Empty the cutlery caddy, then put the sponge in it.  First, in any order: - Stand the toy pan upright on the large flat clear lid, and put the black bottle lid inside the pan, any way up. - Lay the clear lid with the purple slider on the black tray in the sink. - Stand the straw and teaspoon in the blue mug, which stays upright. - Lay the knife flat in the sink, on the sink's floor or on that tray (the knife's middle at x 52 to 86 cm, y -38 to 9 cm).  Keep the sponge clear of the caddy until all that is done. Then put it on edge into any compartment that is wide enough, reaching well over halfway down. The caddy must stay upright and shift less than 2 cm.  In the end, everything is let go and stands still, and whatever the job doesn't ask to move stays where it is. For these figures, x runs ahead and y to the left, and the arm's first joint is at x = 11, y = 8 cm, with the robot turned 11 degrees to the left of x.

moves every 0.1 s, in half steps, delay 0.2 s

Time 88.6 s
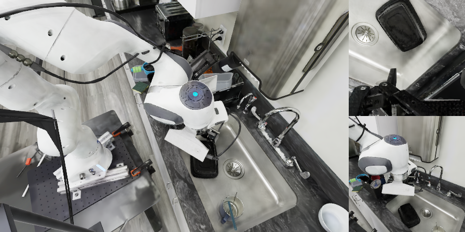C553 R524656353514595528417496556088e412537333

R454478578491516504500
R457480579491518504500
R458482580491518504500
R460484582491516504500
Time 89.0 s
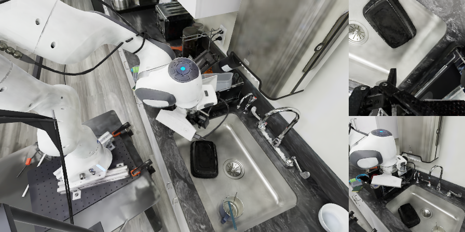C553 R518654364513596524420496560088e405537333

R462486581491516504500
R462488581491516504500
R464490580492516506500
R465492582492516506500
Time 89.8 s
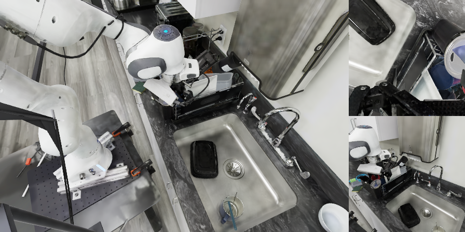C553 R506652391512598517427498568088e400537337

R478496583490516508500
R485500563490514508500
R492516544491514510500
R497528529491512510500
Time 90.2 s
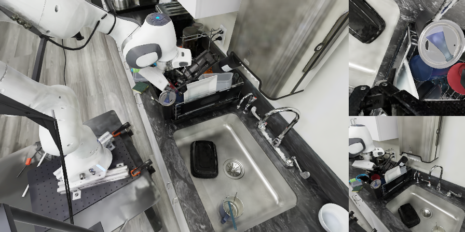C553 R501651404513598513431499572088e401537340

R499534524491512510500
R503532523490512508500
R505526522492510506500
R508522520493510505500
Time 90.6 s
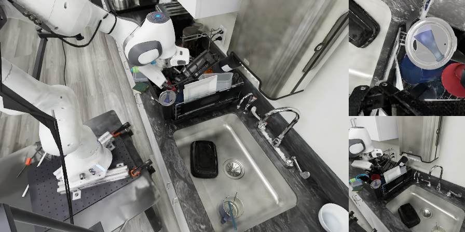C553 R500655407510599511433499575088e404537342

R510518518494508502500
R511518517496508502500
R511516517496508502500
R512514512496508502500
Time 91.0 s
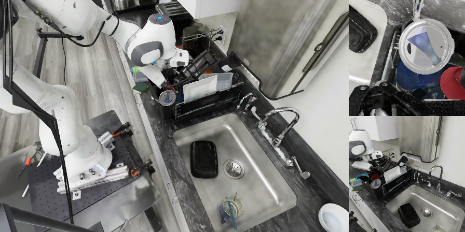C553 R499658409508599509435499576088e408537344

R513512510496508500500
R515508509496506500500
R514504507496506500500
R514502507496506502500
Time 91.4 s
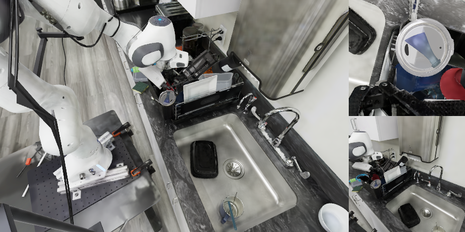C553 R498660410508599508435499576088e409537344

R516500506498506501500
R513500505498506501500
R512500504
R507502501
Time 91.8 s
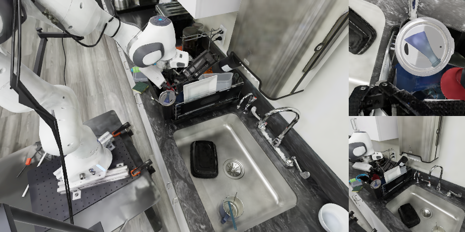C553 R499660410509599508436499577088e410537345

R504502500
hold
hold
R496498500
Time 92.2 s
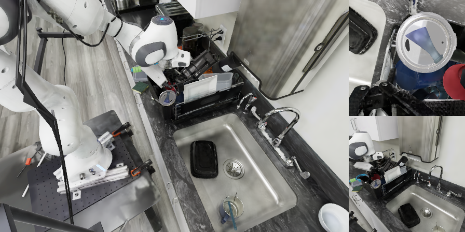C553 R501661411508599507438500578088e412537345

R496496500
R496496500
R495498498
R495498498
R497498497
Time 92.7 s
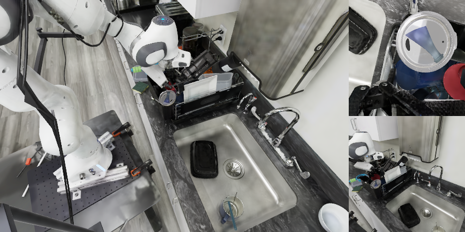C553 R501661411508599507438500578088e412537346

R497498497
R496518495
R497534497
R497548497
R499552498
R503550503
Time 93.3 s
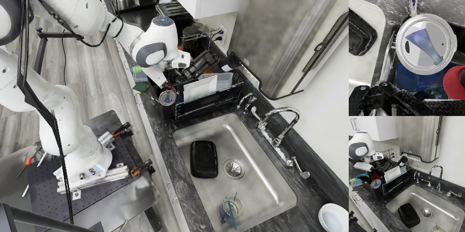C553 R500663410507600506437499578088e414537346

R506544504
R506534504
R503526501
R497518497
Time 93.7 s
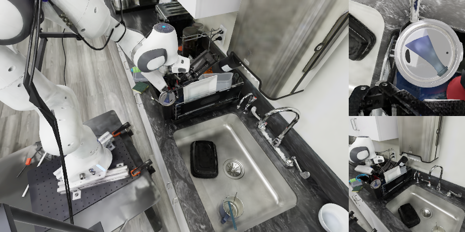C553 R499668410506600506437499578088e417537347

R497514497
R495510493
R492508492502500495500
R493506494502500495500
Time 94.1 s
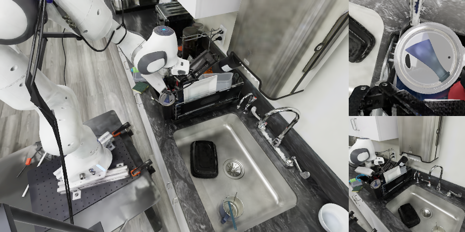C553 R498670409506600505437499578088e418537348

R497504497501500493500
R499502498503500492500
R500500500503500492500
R499500498504500494460
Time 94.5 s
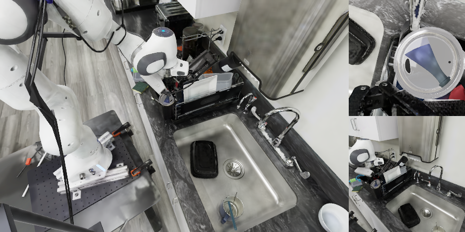C553 R498671409505600505437499578088e418537348

R499500498504500494460
R499500498502500495460
R499502498503500497460
R499502498501500497460
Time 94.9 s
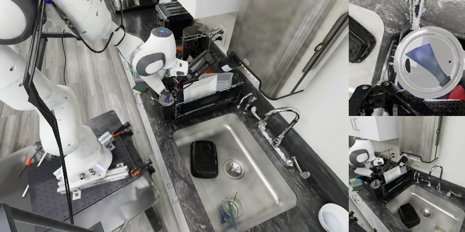C553 R498671409508600506437500578085e417537347

hold
R499504498
R499504498
R499504498
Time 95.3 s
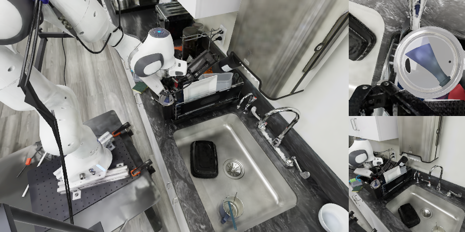C553 R498670409509599507437501578085e416537347

R499504498
R499504498
R499504498
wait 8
R500458500
R503414501
R511382480499504503490
R523356462501508502490
R534382440503510501490
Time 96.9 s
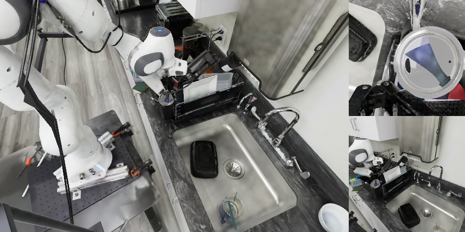C553 R498667407507600505438500579085e413537346

R538418426503512503490
R538454419504512505490
R538474419502512506490
R539482421502512506490
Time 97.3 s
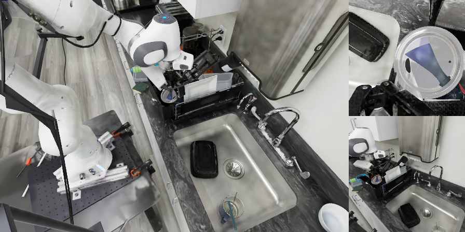C553 R503655396507600504446500584085e406537342

R537484422502512506490
R541488422502512506490
R546494422500512506490
R548498424500512504490
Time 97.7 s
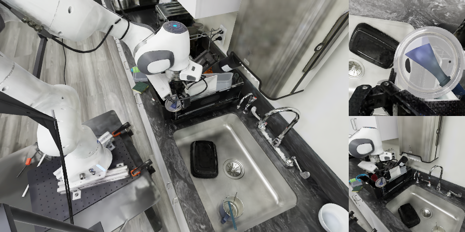C553 R509656383504600505455498589085e407537341

R557512433500514504490
R565524443498514505490
R573534452498514505490
R578550470497514503490
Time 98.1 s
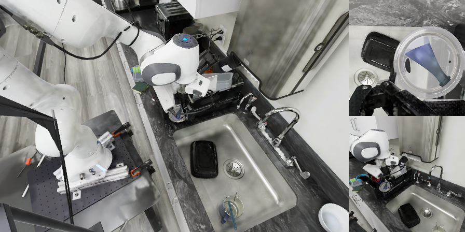C553 R513659372501600505464495593085e412537341

R583560485499516503490
R583568496498516501490
R584572504498518501490
R584572509498518501490
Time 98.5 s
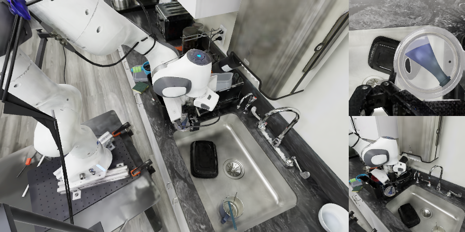C553 R520669367497600505473494596085e425538342

R583572511498518501490
R583572513498518501490
R583574513498518501490
R583574513498518501490
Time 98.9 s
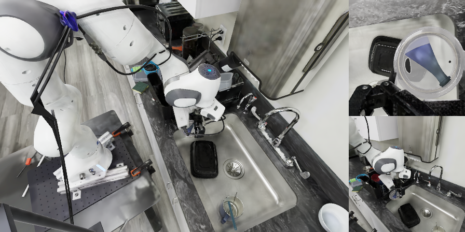C553 R526682367495600505482494598085e440542345

R584576515498518501490
R582578516498518501490
R580578516500518500490
R577580518500518500490
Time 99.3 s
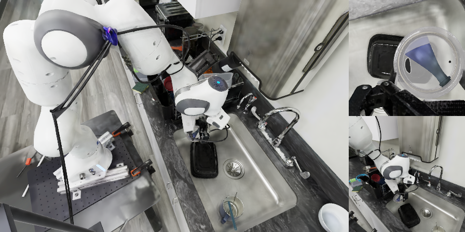C553 R533695368492600505491495599085e454549347

R573582519500520500490
R569582521500520500490
R567584520500520500490
R563584521497518499490
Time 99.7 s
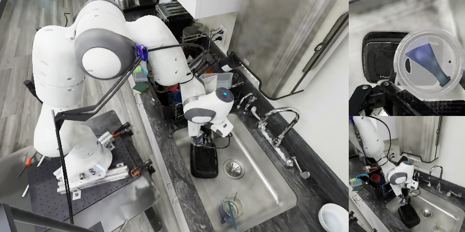C553 R539708369489599506501494600085e466558349

R560578518497516499490
R554558516498512496490
R550548516498508496490
R545538514498504494490
